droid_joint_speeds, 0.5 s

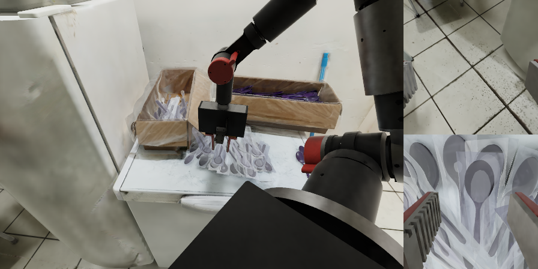R joints 56 76 -74 -109 -30 -45 90, 359 -430 95, 0 0 -100, 87 49 0, 41. L joints -78 -88 106 -106 16 49 -19, 541 387 -181, 74 0 -68, -3 -100 -3, 70. Torso joints 581. Base. Head -48 40. Camera 82 -43 547, 53 -56 -64, -74 -68 -1

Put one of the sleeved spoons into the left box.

[-0.14, -0.04, 0.01, -0.05, -0.24, 0.18, 0.21, 0.41, 0.00, 0.00, 0.00, 0.00, 0.00, 0.00, 0.00, 0.00, 0.000, 0.000, 0.000, 0.002, 0.00, 0.00]
